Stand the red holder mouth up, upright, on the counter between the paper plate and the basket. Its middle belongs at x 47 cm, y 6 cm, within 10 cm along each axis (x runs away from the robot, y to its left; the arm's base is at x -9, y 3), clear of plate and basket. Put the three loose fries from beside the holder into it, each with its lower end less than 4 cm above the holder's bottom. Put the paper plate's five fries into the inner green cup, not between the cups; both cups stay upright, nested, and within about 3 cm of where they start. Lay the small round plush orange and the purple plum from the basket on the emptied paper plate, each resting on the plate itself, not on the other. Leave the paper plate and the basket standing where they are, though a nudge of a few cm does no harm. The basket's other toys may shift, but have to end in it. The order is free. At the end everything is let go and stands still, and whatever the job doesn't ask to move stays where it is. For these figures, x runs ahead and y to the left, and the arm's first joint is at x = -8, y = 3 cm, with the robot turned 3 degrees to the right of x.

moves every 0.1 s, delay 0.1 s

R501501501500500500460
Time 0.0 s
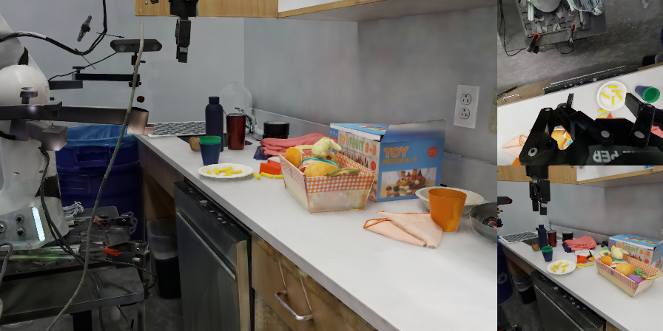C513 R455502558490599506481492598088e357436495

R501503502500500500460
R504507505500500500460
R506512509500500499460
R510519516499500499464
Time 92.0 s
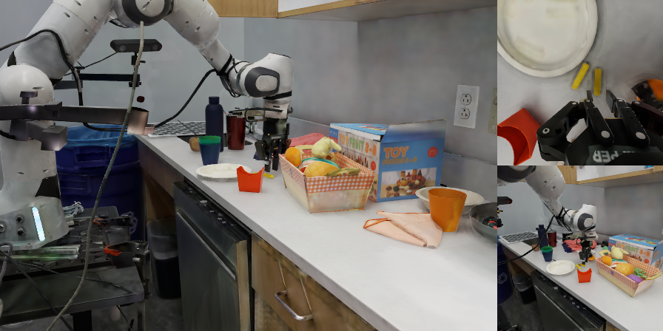C513 R518585599493600505576502565030e432466536

R501514504
R502507504
R502502505
R503500505
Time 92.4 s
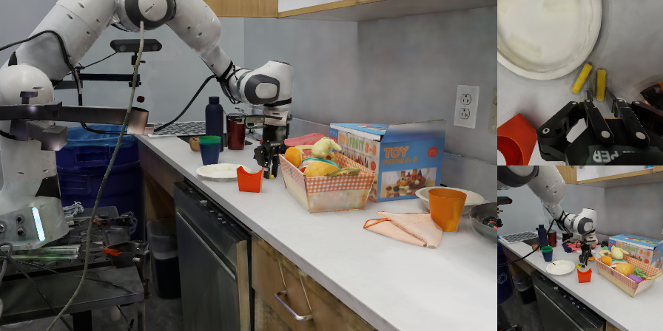C513 R517589599493600505576503565030e433468536

R503500505
R501500504
R500501502
R498501501501501500470
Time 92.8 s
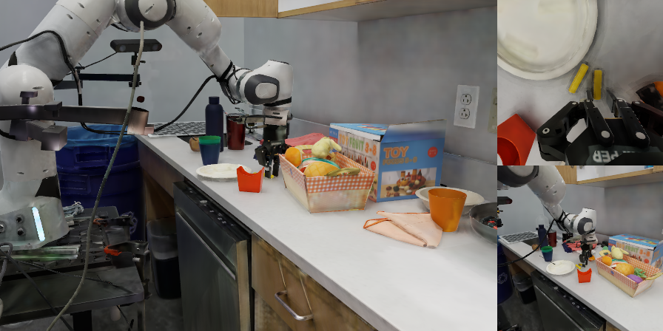C513 R519589600495600506576500565030e433468536

R497501500501501500470
R497501500500500501474
R497500500500500501485
R496494499500500501491
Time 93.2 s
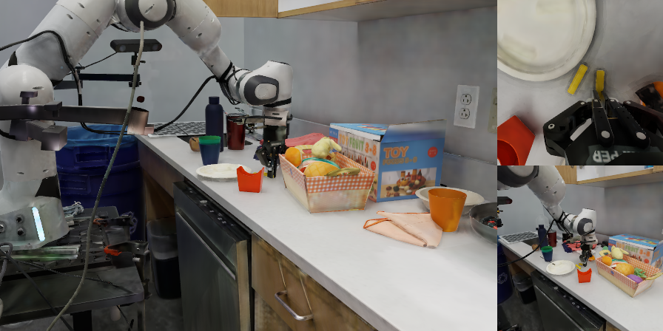C513 R518589600495600506576500565009e433468536

R495488498500500501491
R494473494499498499491
R492457491498497498491
R488442481495491495491
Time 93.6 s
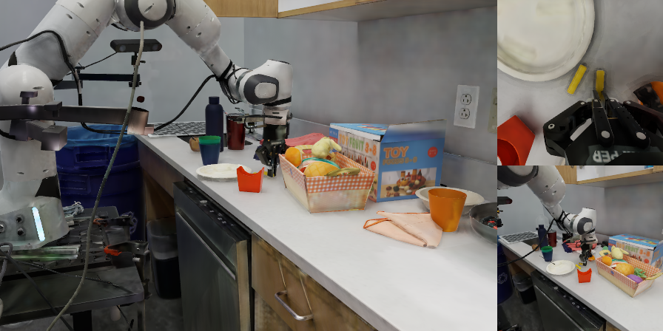C513 R519587600495600507577499564009e432467536

R484434470492486492491
R478438454489481489491
R473446442488479488491
R470463437488479488491
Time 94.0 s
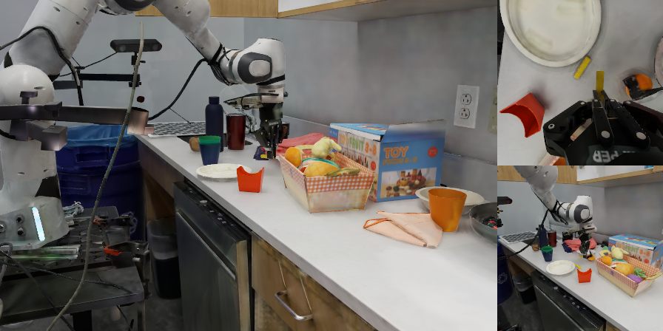C513 R517571595504600502569496573009e424457532

R470478438490479488491
R473489446491482490491
R475494451492483490491
R479494456492483491491
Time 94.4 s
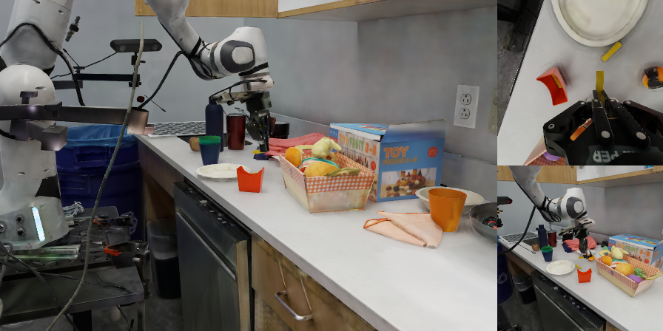C513 R511565579517598494554496584009e413445524

R482494461493484491491
R485492468494487493491
R487492473495488493491
R490492477495488494491
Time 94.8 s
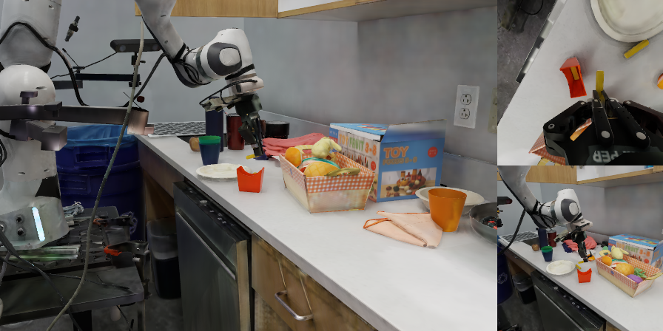C513 R507565570525596491544497590009e407441520

R492492480495489494491
R493493482496490495491
R494493484496491495491
R495493485496492495491
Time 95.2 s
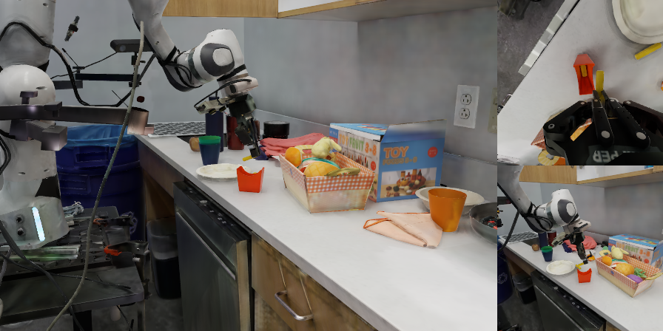C513 R505565566530595490536498593009e404440517

R496493486496492495491
R497493487496493495491
R498493489497495496491
R498493492498496497491
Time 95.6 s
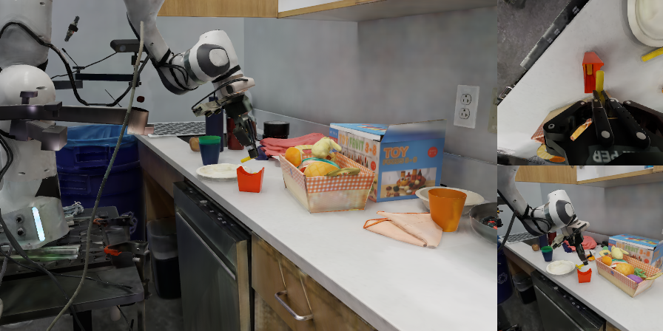C513 R504565563534594490530499595009e402439516

R499493494499498498491
R500493495499498498491
R501494495498498498491
R501494495498498498491
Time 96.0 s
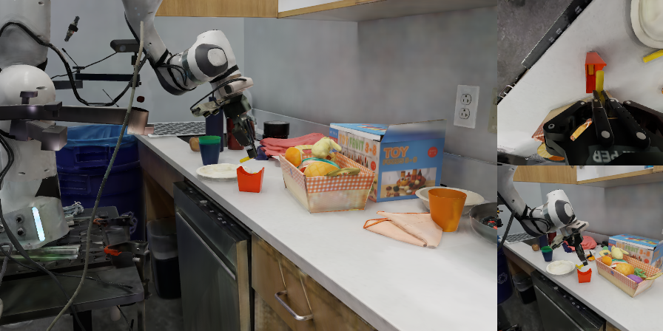C513 R504565563534593490529500596009e402438515

R501495496
R500496497
R500498499
hold
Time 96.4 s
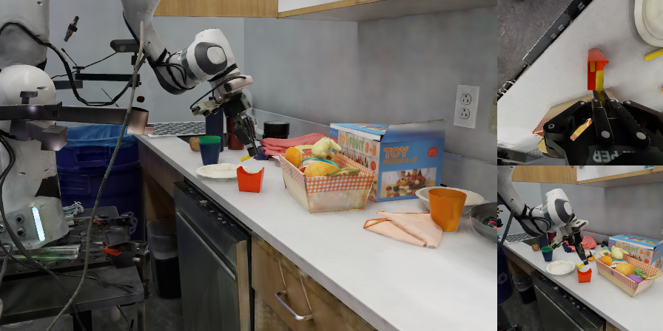C513 R504563562536593489528500596009e401438514

hold
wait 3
R502507500500499500491
R503512501500498500491
R503524502
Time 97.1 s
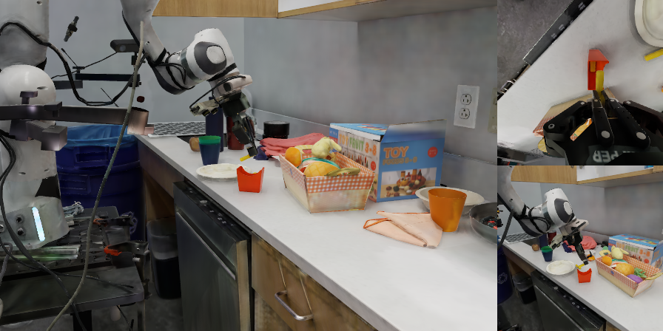C513 R504563561536593489527500596009e401438514

R504535503501497500491
R504537503
R504534503
R505523503
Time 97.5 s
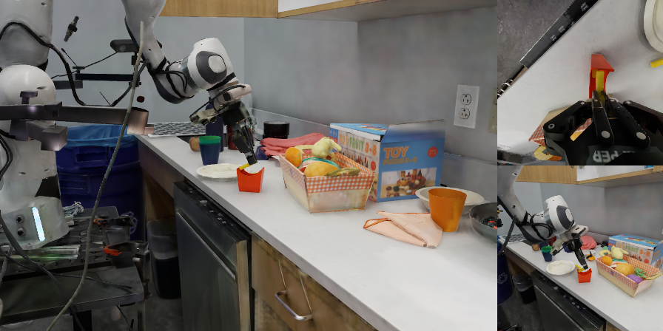C513 R503571561537592490525501597009e404439516

R505513504
R506506504501500500514
R507503505500500500513
R507502504500500500513
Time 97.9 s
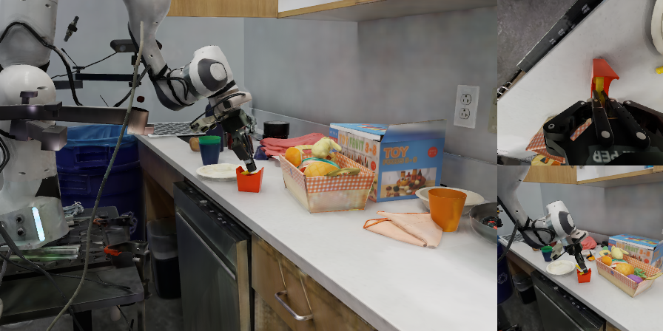C513 R503575561536593490525501597014e406441518

R507503504
R504498504
R501492503
R498482505502504501500
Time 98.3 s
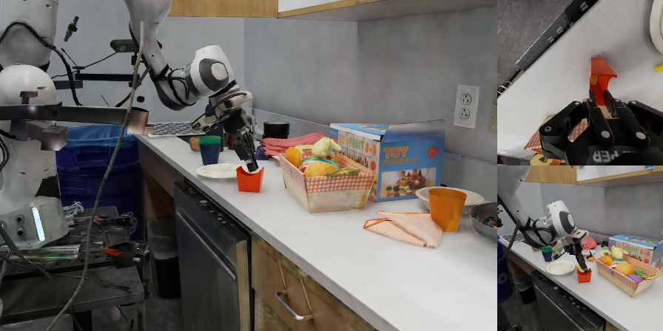C513 R504574562537593490525500597022e407441518

R495473506502508503500
R495472510503514505500
R494474514504518506500
R496482520505522507500
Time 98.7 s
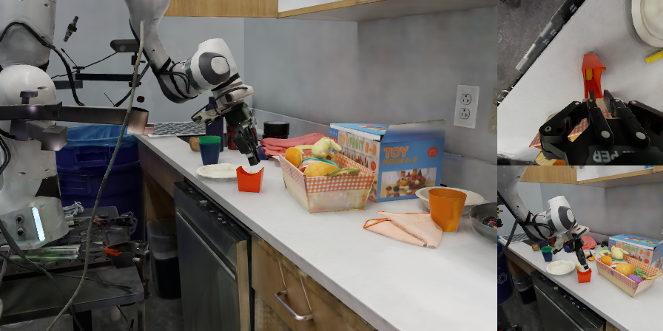C513 R505569564534593490534497594022e405440518

R497491523506524508500
R499496528506526508500
R502501532506526509500
R504504535506527509505
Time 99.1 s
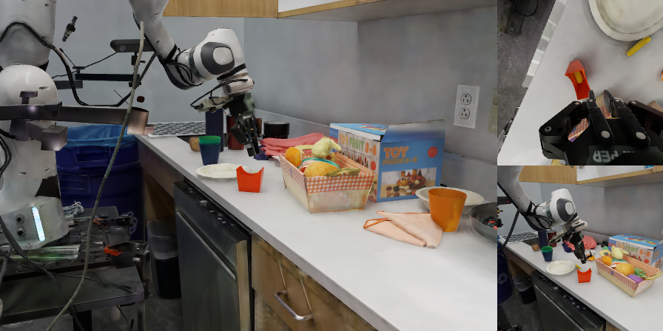C513 R505565571526596490556493583022e405441520

R505505538506527509505
R506509538506527509500
R506513539507527509500
R505523536506526509500
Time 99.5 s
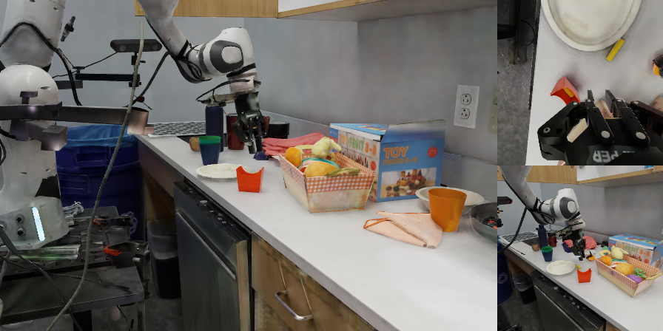C513 R506566581517598491576492564027e410444525

R504529531506523509500
R503530526505520508500
R501528521504517507500
R500523517504515507500
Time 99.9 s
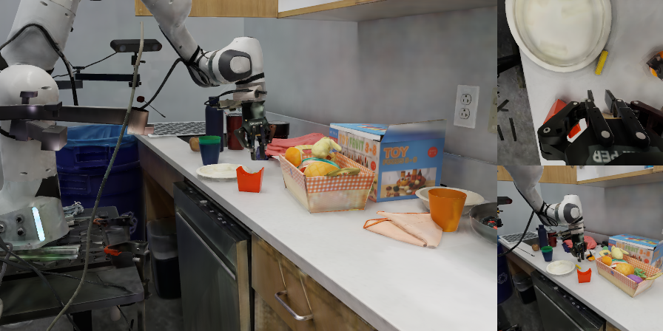C513 R508575589509599494590494543027e417451531

R499517515503512506500
R499513513503510505500
R498510511503508505500
R497508511503508505500
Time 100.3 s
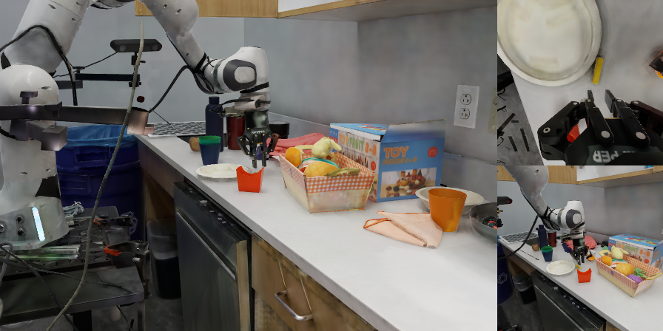C513 R509580591506600496594496534027e420454534

R496505509502506504500
R496504510503507505500
R496504511503508505500
R496503511503509505500
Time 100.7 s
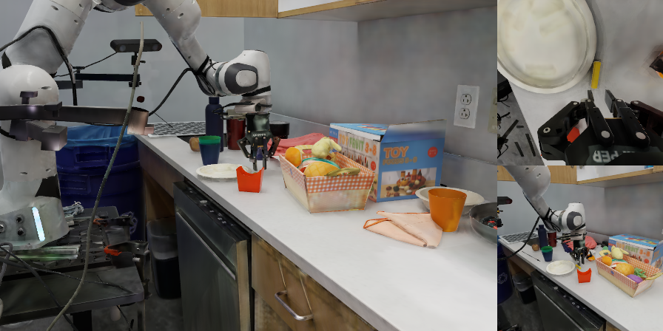C513 R509582593505600497596497528027e422456535

R496502509503507505500
R495501507502505505500
R495499506502503504500
R495498505501502504500
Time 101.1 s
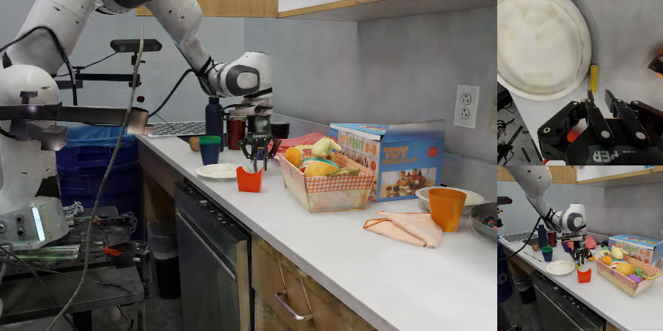C513 R509583594503600498597497523027e423457536

R494498504501502504500
R494498504501502504500
R496499504501501503500
R498499502
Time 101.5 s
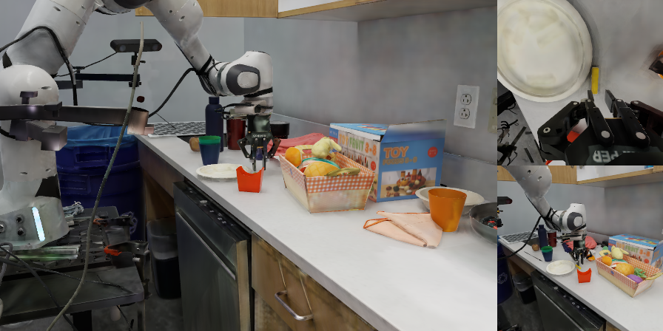C513 R508582595501600499598499521027e423457536

hold
hold
hold
hold
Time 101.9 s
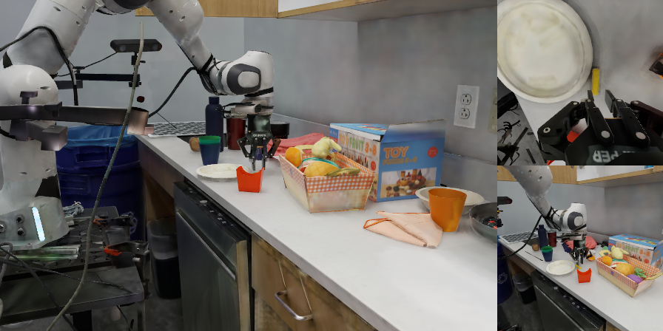C513 R508582595500600499598501521027e423458536

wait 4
R500505500
R501511499
R501519499
R502524500
R504520501
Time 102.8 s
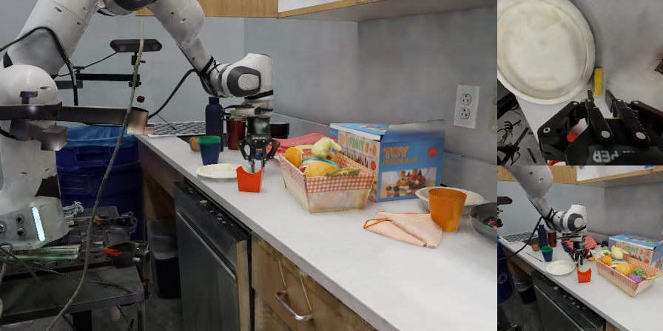C513 R507585595498600498598502521027e424459536

R505514502
R505507503
R505502503502499498500
R505500502502499498500
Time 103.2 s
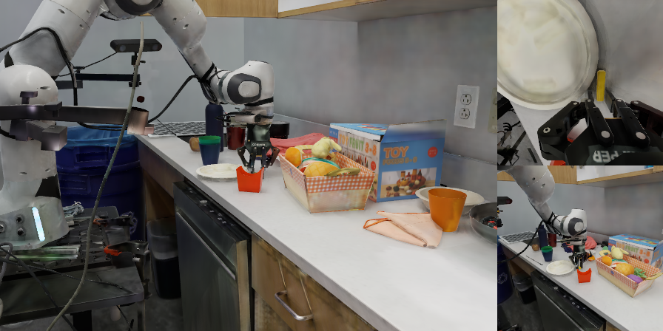C513 R507590595498600498598503520027e425461537

R505500502502499498500
R504500502502499498500
R503501501
R501501500501499499473
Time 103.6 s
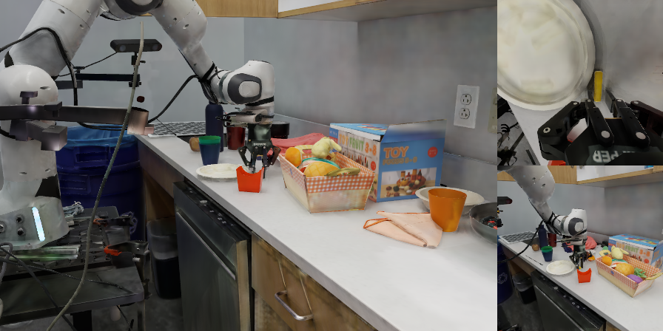C513 R508589595499600499598501521027e426461537

R499501499500499499473
R498501499500500500477
R498500499500500500488
R496495498500500500489
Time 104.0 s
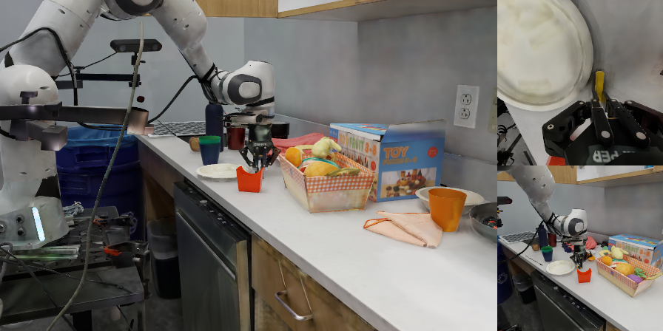C513 R509589596500600500598500521012e426461537

R495489497500500500489
R494473495499497499489
R493458492498495499490
R492443487496489497490
R490434480494484496490
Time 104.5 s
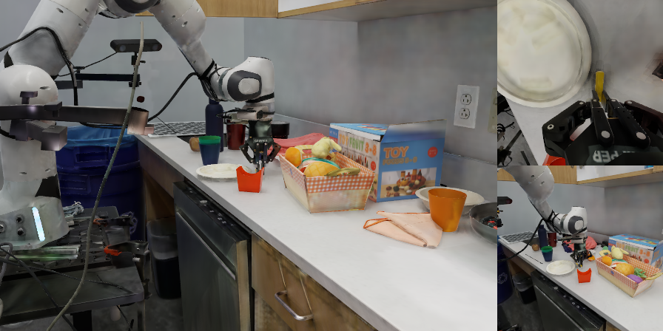C513 R510585596501600501597499524012e424459536

R488439473492479495490
R486447467490476495490
R486465462489474494490
R486479458489474494490
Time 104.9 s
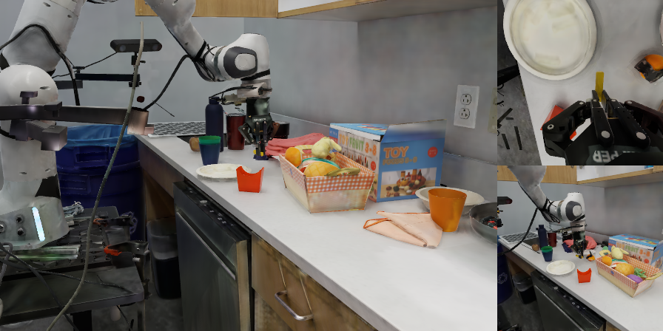C513 R509569592508600497589495544012e417451531

R487489455490474494490
R490494454491474493490
R491495454491474493490
R491494455491474492490
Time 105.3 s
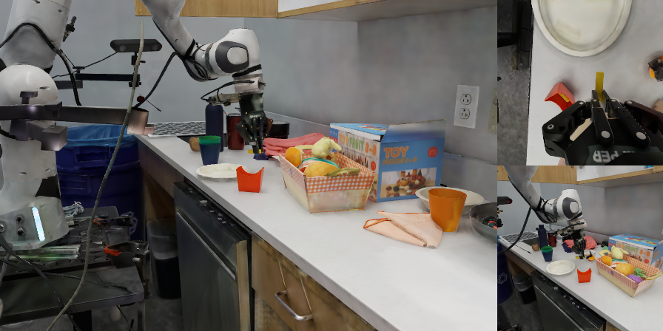C513 R507566582515598491574495567012e412446526

R492492467494481494490
R492491470494482494490
R493491472494482494490
R495491474495483495490
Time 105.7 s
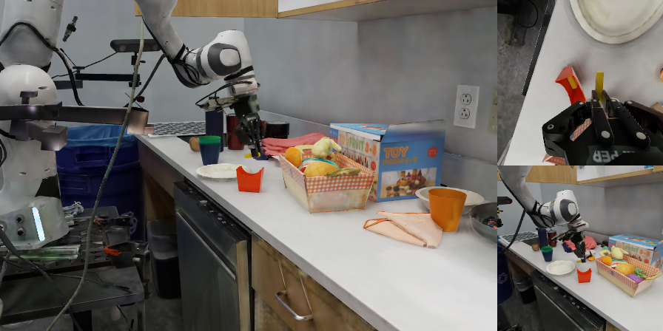C513 R506567573523597489558495581012e408442522

R495492475495484495490
R496492477495485495490
R497492480495486495490
R497493482496487496490
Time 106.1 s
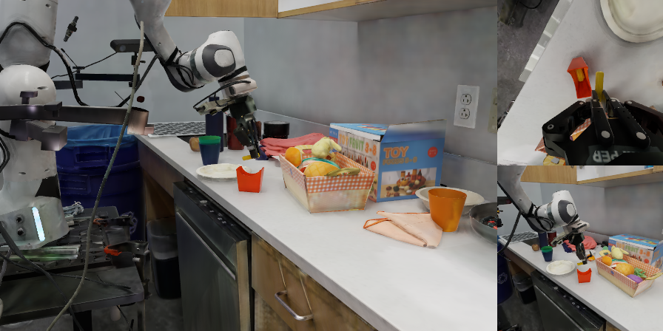C513 R505566568528595489544497590012e405441519

R497493483496487496490
R498493483496487495490
R498493484496489495490
R498493486497491496490
